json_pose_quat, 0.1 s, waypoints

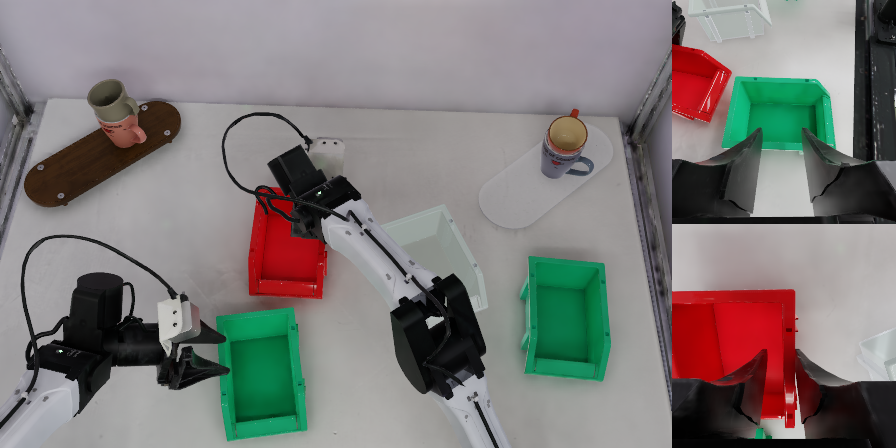R 485 -5 68, 58 0 -82, -2 -100 -1, 29. L 227 123 138, 20 -93 -32, -98 -22 2, 41. Camera -179 -64 1196, 51 2 -86, 5 -100 0
{"right": {"position": [0.485, -0.005, 0.068], "rotation": [0.002, -0.953, 0.011, -0.303], "gripper": 0.029}, "left": {"position": [0.227, 0.123, 0.138], "rotation": [0.371, 0.637, -0.503, 0.451], "gripper": 0.041}}

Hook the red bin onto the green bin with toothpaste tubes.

{"right": {"position": [0.483, -0.009, 0.059], "rotation": [-0.004, -0.958, 0.004, -0.288], "gripper": 0.028}, "left": {"position": [0.226, 0.123, 0.138], "rotation": [0.372, 0.637, -0.504, 0.449], "gripper": 0.042}}
